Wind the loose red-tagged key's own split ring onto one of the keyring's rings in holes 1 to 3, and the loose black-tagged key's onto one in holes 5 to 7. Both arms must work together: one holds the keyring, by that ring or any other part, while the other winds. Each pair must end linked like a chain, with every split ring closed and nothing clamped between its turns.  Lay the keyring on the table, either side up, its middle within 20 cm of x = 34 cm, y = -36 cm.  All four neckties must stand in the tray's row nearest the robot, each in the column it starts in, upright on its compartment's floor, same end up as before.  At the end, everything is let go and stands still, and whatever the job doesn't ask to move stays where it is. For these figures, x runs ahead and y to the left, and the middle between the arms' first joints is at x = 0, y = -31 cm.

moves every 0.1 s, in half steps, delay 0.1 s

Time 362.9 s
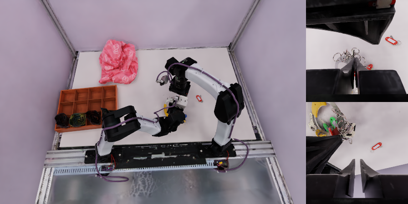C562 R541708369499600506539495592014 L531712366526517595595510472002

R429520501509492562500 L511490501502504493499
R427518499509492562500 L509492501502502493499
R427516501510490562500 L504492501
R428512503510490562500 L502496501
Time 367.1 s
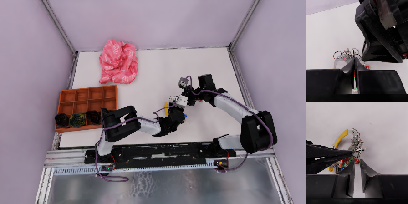C562 R535715367425559529539505592014 L532711366528515595595507470002

R484464515524496537500
R484462517521494527500
R486464517518494519500
R488466514514496512500
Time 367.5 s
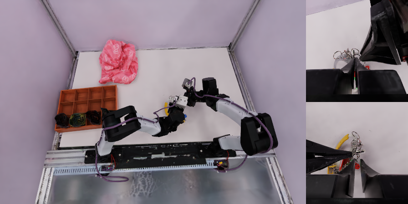C562 R534714367418549531538505592014 L532711366528515595595507471002

R491472511511496509500
R492478509509498508500
R494478508509498508500
R496480507508498506500
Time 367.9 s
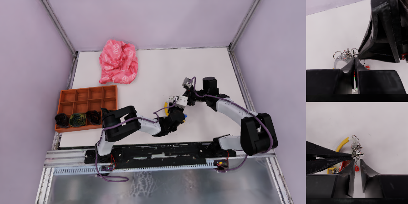C562 R533712368417546531537504593014 L532711366528515595595507471002

R497486505506500505500
R499494502
hold
R501504498
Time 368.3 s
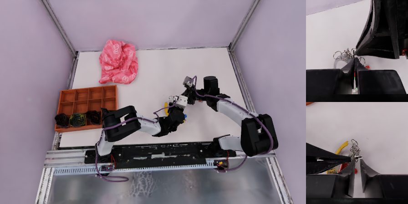C562 R533710369416542533537501593014 L532711366528515595595507471002

R501506498
R501506498
R501506498
R502504499
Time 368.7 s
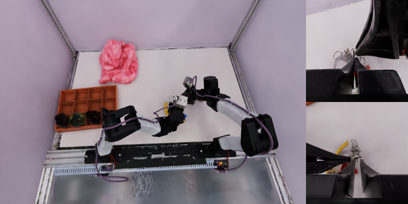C562 R533710369416543532537502593014 L532711366528515595595507471002

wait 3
R500502500499500498486
R500502500499500498486
R500502500499500498492
hold
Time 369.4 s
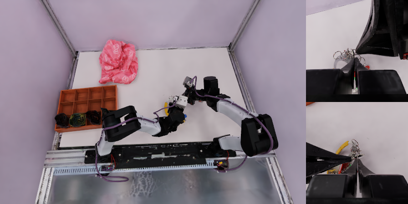C562 R533710369415543532537502593003 L532711366528515595595507471002

hold
hold
hold
hold
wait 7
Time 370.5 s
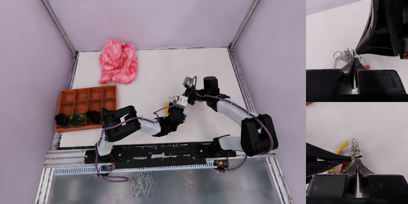C562 R533710369416543532537502593003 L532711366529515595595507470002

hold
R501500502498500492498
R501500502495500485498
R501500504492498475498
R499500504491498469498
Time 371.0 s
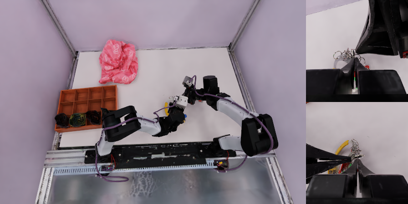C562 R533710369418549531537503593003 L532711366529515594595507470002

R501502504489498466498
R501502504491498463498
R502502501490498459498
R505502503489498457498
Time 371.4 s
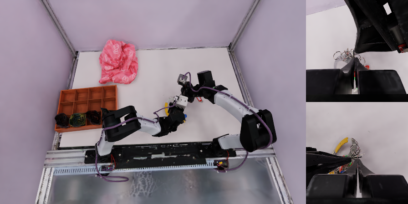C562 R532710369428564526537504593003 L532711366529515595595507470002

R505504503488498455498
R506504500488498455498
R508506500488498454498
R511506501488498454498
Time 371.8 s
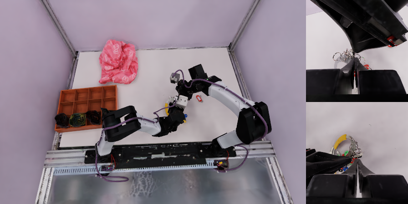C562 R531710370442579519535503593003 L532711366528515595595507470002

R511506501487498456498
R513506500488500455498
R512506498489500457498
R514504498490500459498
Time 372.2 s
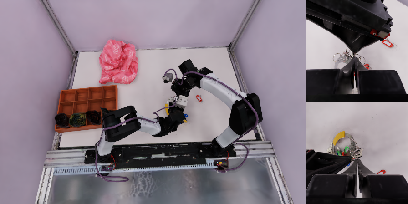C562 R531710370459590512534503594003 L532711366528515595595507471002

R514504498491500463498
R516504497491502465498
R516504499494504475498
R518502499497504482498
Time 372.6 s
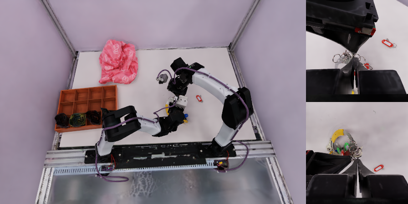C562 R530711370472596506532503595003 L532711366528515595595507471002

R518502499498506488498
R516502497499504490498
R515502500501504489498
R515500500501504491498
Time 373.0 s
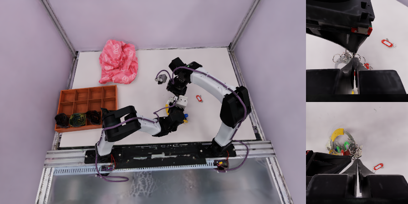C562 R530711370473596506532503595003 L532711366529515595595506470002

R513500500501504491498
R513500500500504494498
R508500500 L496500501
R508502500 L496502501
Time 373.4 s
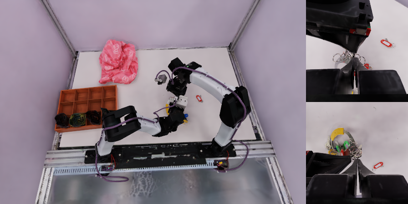C562 R531710370476597507533502595003 L533711365529515594595506469002

R506502500 L494502502
R506502500 L494502502
R506502500 L494502502
R506502500 L494502502
R506502500 L494502502
R506502500 L494502502
R506502500 L494502502
R504502501 L494502502
R504502501 L494502502
R504500501 L494502502
R504502501 L496502501
R506500498 L496502501
R506500498 L496502501
R508498498 L496502501
R510498497 L496502501
R511498496 L496502501
R511496496 L496502501
R511496496 L496502501
R511496496
R511496496
R511496496
R511496496
R511496496
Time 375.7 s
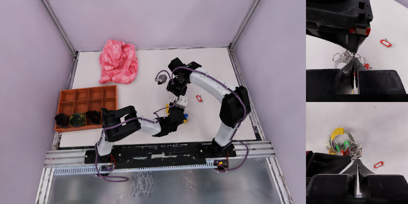C562 R531711369476597506533502594003 L533711365530515594595506469002

R510496497
R508498498
R508496500
R508496500
R508496500 L496500501
R508496500 L496500501
R508496500 L496500501
R508496500 L496500501
R508496500 L496500501
R508496500 L496500501
R506496500 L496502501
R506496500 L496502501
R504494501 L496500501
R502492501502498499498 L496500501
R501492502502496499498 L494500502
R497490503 L494500502
R495488506502494499498 L494500502
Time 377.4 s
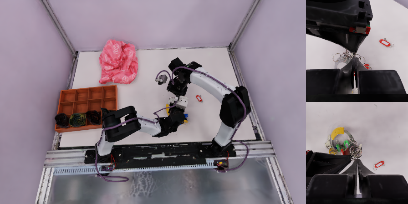C562 R531711369476597506533503594003 L533711365530515594595506469002

R494488506502494499498 L494500502
R492486507502492499498 L494502502
R491488505502494499498 L494504502
R491490505502494501498 L494506502
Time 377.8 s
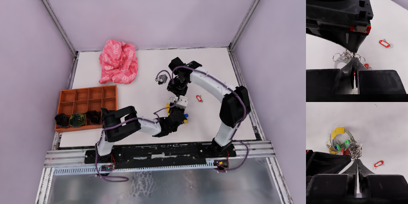C562 R532710369477597505532503595003 L533710365530514594595505469002

R491492505504496501498 L494506502
R489492505 L494506502
R489492505 L496504501
R489492505 L496504501
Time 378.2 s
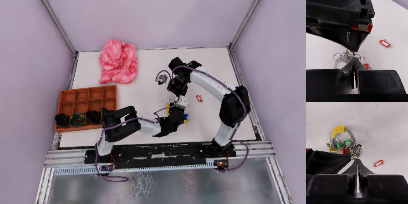C562 R532710369477597505532503595003 L533710365530514594595505469002

R489494505 L496504501
R490494507 L498504501
R492496507 L498504501
R492496507 L500504500
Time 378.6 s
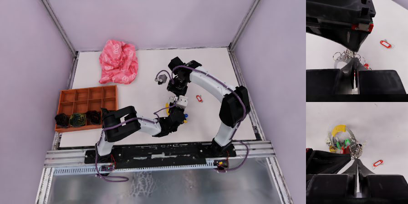C562 R531709369478597505531502595003 L533710365529514595595505470002

R493498504 L502506499
R493498504 L502506499
R495498504 L502506499
R495498504 L502506499
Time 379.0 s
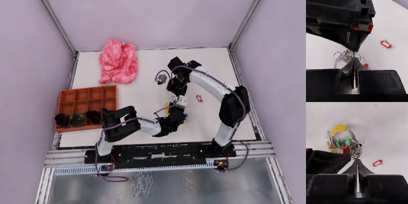C562 R531709369478597506530501595003 L532710365528514595595506471002

R495498504 L502506499
R495498504 L502504499
R495498504 L502506499
L502506499
L501504498
L503504497
L503504497
L501504498
R498500501496500495498 L503504497
R500500500494500487498 L503504497
R501502498493500477498 L503504497
R505502494491500471498 L505506494
R508502493489502466498 L506504492
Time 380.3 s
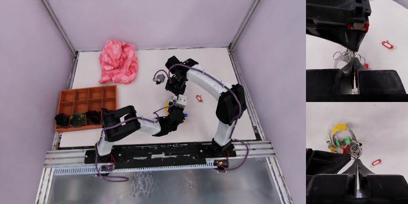C562 R530709370485599503529502596003 L532710366527514595596506472002

R510502493489504464498 L508504491
R514500491489504464498 L508502493
R517500488490504461498 L506502494
R518498490491506463498 L508502493
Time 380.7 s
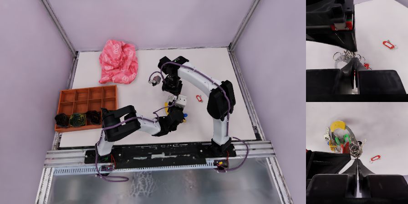C562 R529710371500600498528502596003 L531710367527514595596506472002

R520498490491506465498 L508500493
R520496490494506475498 L509500495
R522496489496504480498 L509500495
R522494489500504485498 L509500495
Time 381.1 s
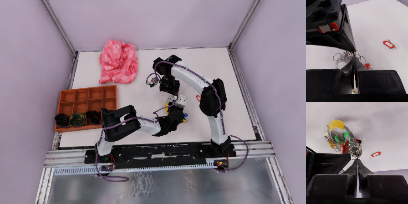C562 R529710371509599495529503596003 L531710366527514595596506472002

R522494489498504486498 L507498496
R522494491498502488498 L507498496
R522494491498502488498 L507498496
R520494490498502488498 L505498496
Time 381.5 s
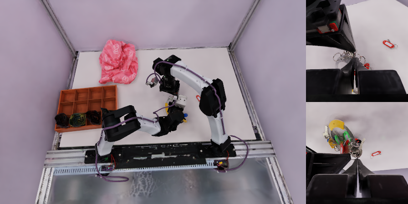C562 R530710370510599494530502595003 L532710366528514595595506471002

R517496493499502490498
R513496494500500492498
R510498497
R508498498 L497502503
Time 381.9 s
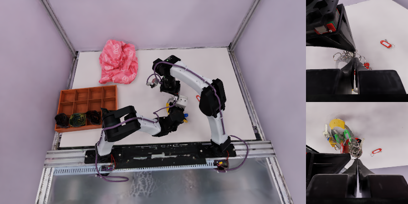C562 R531710370513599495530501595003 L533710366530514594595505469002

R508500498 L495502504
R506500498 L495502504
R506500498 L494502502
R506500498 L494502502
R504500499 L493502504
R504500499 L493502504
R504500499 L493502504
R504500499 L492502502
L493502504
L493502504
L493502504
L493502504
L492502502504496511499
R504500499 L493504504506496519499
R506502498 L493504504508496527499
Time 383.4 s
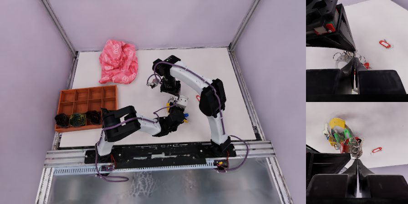C562 R532709369515599494530501595003 L533710365531514594595506468002

R504502499 L493504504510496533499
R502504501 L492506507511494536499
R501504502 L490506507512492538499
R498504501 L488506508514492540499
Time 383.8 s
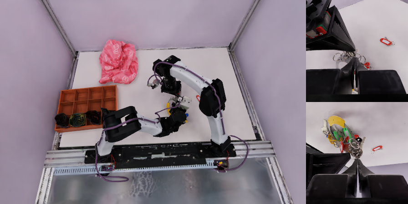C562 R533709369517598494530501595003 L535710365531515594593518467002

R498504501502502506498 L485506507514492540499
R498504501500502506498 L485506507514492540499
R496502501502502508498 L486504509514490538499
R495498504503502510498 L483500512513488529499
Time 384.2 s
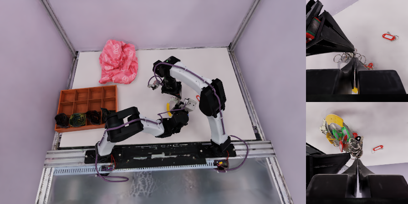C562 R534710368519598493530502595003 L536711364531515594588534466002

R493498504503502510498 L481500512510486520499
R493496504505502509498 L479498513508486512499
R493494504503502510498 L479496513506486506499
R493494504502502508498 L480496510506486505499
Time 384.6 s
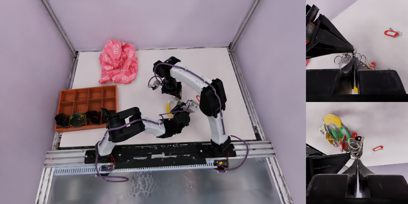C562 R534711368518598493530501595003 L536711364530515594585541466002

R493496504502502506498 L480496510505486503499
R494496502 L482498510505486503499
R496498501 L484498509504488501499
L485498507504490499499
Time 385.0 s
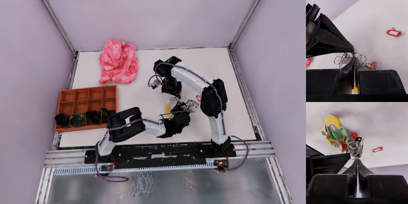C562 R533711369515599494531501595003 L535711365527515595585543469002

R501496498 L489498505502492499499
R503496497 L491498505
R503496497 L491498505
R504496499 L493498504
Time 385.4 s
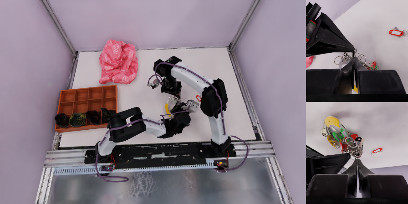C562 R532711369514599495531501595003 L534711365526514596585544471002

R504496499 L493498504
R506496498 L493498504
R506498498 L495500504
R505498496 L495500504
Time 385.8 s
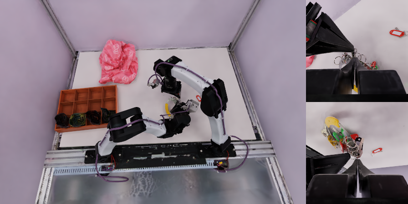C562 R532710369513599495531501595003 L534711365525514596586543472002

R505498496 L495500504
R505498496 L495500504
R505500496 L495500504
R505500496 L495500504
R505500496 L495502504
R505500496 L495502504
R506500498 L495500504
R506502498 L495502504502498506499
R506504498 L495502504504498513499
R506504498 L495502504506498519499
R508504498 L495502506507498523499
R508506498 L495502506508498525499
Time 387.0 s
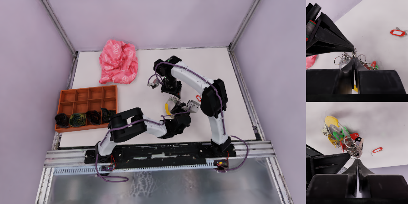C562 R532710369514599494531501595003 L534711365524513596583548473002

R507506496 L497502505508500527499
R509508495 L495504506506500527499
R509508495 L497504505506500527499
R509510495 L497504505506500527499
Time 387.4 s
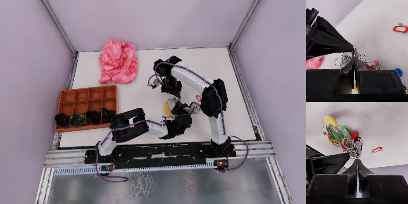C562 R533710369515599494531501595003 L535711364523512597577558474002

R507510496 L495502504508498527499
R505508496 L493502504506498521499
R503508497 L491502505505498515499
R503506497 L492502507502496508499
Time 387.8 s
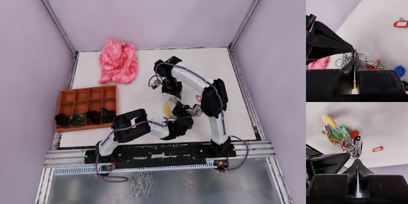C562 R533710369515599494531501595003 L535712364523511597571566475002

R504506499 L492502507502496506499
R502506499 L492500507
R500506500 L492500507
R500506500 L492500507
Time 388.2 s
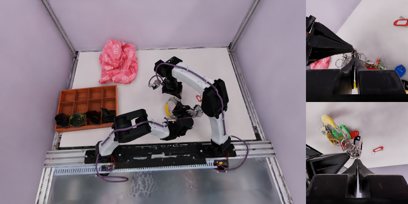C562 R534711368515599494531501595003 L535712364523511597569568475002

R500504500 L492500507
L492500507
L490498507
L490498507
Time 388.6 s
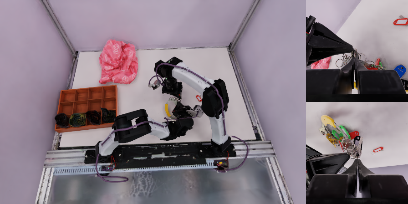C562 R534711368515599494531501595003 L535712364523512597569568475002

L490498507
L490498507
R502500501 L492498507
R507498502 L492498507
R507496504 L490498507
R509494503 L490498507
R509494503 L490498507
R509494503 L490498507
R509494503 L490498507
R509496503 L490498507
R509496503 L490498507
R509496503 L490498507
R507496504 L490500507
R507496504 L490500507
R507496504 L490500507
R507496504 L490500507
R507496504 L490500507
R507496504 L490500507
R507496504 L490500507
R507496504 L490500507
R507496504 L490500507
R506496500 L490500507
R506498498 L490500507
R505498494 L490500507
R502498493 L488500508
R501498491 L488500508
R499500490 L488500510
